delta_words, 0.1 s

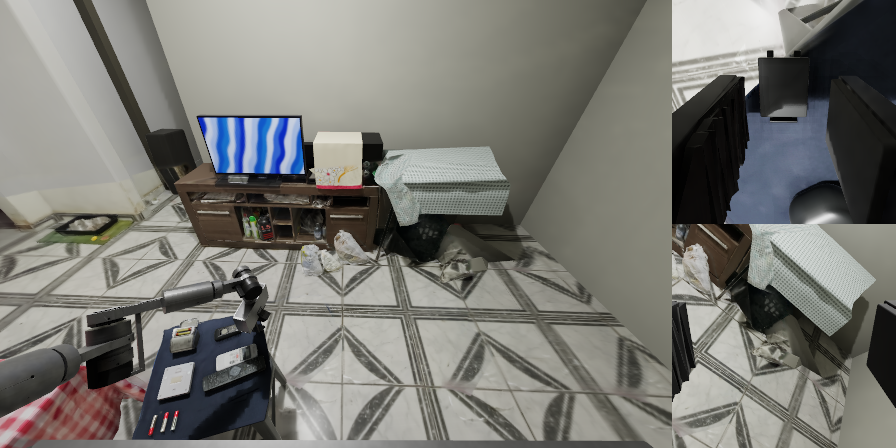R 516 59 269, -1 47 88, 77 -57 30, 72. L -297 800 479, -6 100 6, -21 5 -98, 32. Base. Camera 822, 0 58 81, 100 1 0

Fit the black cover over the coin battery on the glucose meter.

R tipaway 0 L down 3 close 1 B500500500
